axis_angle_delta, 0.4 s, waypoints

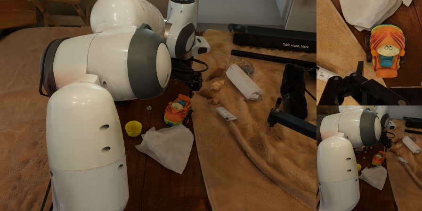R 569 -358 130, -1 0 -100, 73 68 -1, 89. Camera -206 -37 892, 68 -21 -70, -31 -95 -2

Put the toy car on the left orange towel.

position: 2.0 -1.9 -2.6; rotation: 0.15 -0.48 -0.86 1.4
